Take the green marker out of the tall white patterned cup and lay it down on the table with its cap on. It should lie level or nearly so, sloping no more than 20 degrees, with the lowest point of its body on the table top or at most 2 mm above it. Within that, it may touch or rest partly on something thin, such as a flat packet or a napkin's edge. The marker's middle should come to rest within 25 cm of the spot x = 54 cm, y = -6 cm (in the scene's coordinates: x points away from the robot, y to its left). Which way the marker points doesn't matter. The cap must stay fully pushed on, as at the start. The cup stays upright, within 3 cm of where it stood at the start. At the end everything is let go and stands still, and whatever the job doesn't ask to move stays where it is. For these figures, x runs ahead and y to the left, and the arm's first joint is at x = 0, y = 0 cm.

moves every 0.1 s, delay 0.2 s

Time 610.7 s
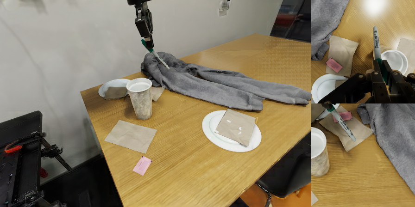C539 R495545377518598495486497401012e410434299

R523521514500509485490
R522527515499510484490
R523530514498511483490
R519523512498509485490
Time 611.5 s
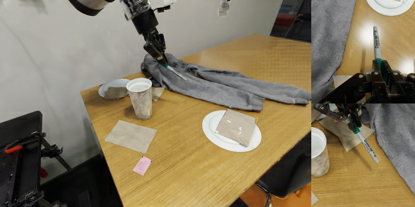C539 R506561380542589482465498406012e416443310

R517532508493511484490
R515524507494509486490
R514530508493510485490
R515533507492511484490
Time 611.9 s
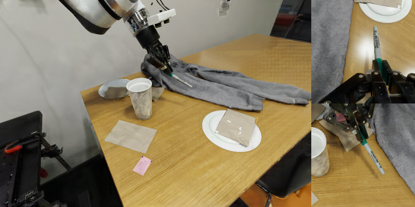C539 R510572381552580470453498412012e419453320

R513526506494509487490
R512531507493508486490
R513535506492508486490
R513532506492508486490
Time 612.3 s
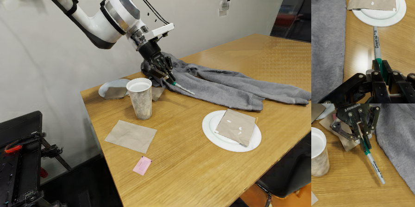C539 R513582380558570459443498418012e420464330

R511534507493506489490
R509530509495503492490
R509525508497501494490
R509519507498500495490
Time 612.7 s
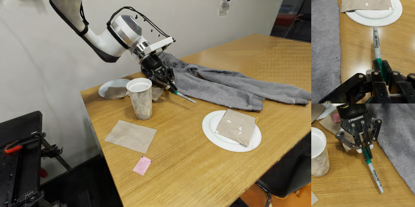C539 R514591379560562450437498422012e420475336

R507512507498500496490
R505508507499499497490
R503506508
R502506507
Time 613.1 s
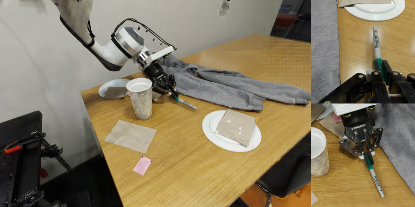C539 R516599379561559447435499424012e421484339

R502506507
R502506507
R501506507
R501504507
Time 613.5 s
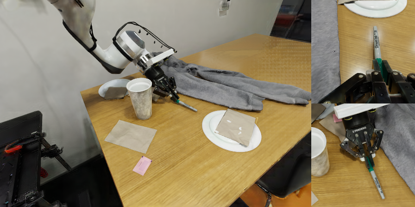C539 R516602379561558447435499424012e421487339

R500502507
R500501507
R500500507
R499500506
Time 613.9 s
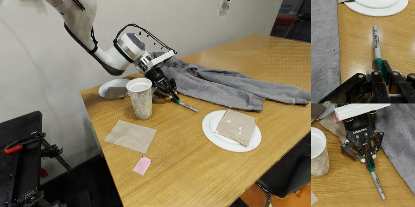C539 R517603379562558447435499424012e421488340

R499500506
R499500505
R500500503
hold
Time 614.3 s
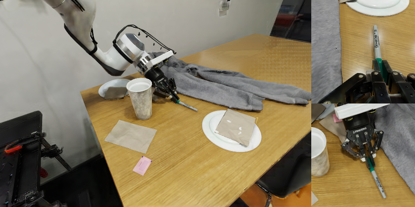C539 R517603380563557447436499423012e420489340

hold
hold
hold
hold
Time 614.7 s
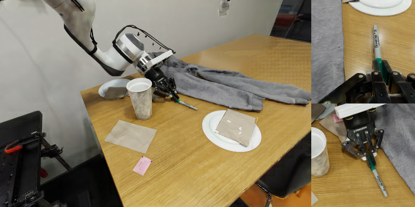C539 R517603381564557448437500422012e420489341

hold
R499500499500501501528
R499500499500501501528
R499499499500501501528
